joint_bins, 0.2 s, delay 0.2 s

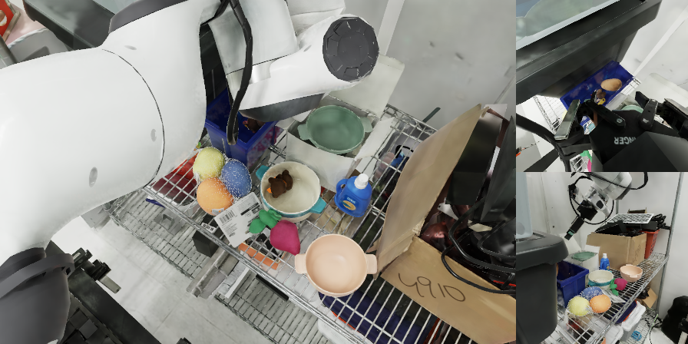R joints -18 48 21 -78 32 143 95, 831 42 253, 41 52 -75, 80 -60 3, 84. Camera 354 -291 856, 38 33 -86, 66 -75 0

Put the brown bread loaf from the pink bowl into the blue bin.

128 129 128 129 128 127 129 254
